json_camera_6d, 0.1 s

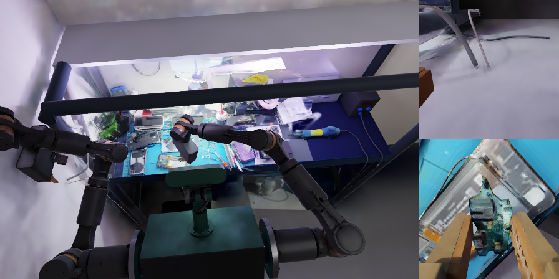R -123 81 1191, -14 55 82, 57 73 -38, 18. L -499 99 844, 0 55 83, 7 83 -55, 72. Camera 1111, -2 -53 -85
{"right": {"position": [-0.123, 0.081, 1.191], "rotation": [0.809, -0.416, 0.416, 0.571, 0.726, -0.384], "gripper": 0.018}, "left": {"position": [-0.499, 0.099, 0.844], "rotation": [0.998, -0.054, 0.041, 0.068, 0.831, -0.552], "gripper": 0.072}}

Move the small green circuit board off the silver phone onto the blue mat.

{"right": {"position": [-0.102, 0.072, 1.194], "rotation": [0.804, -0.456, 0.383, 0.578, 0.751, -0.318], "gripper": 0.014}, "left": {"position": [-0.499, 0.098, 0.844], "rotation": [0.998, -0.054, 0.042, 0.068, 0.831, -0.552], "gripper": 0.072}}
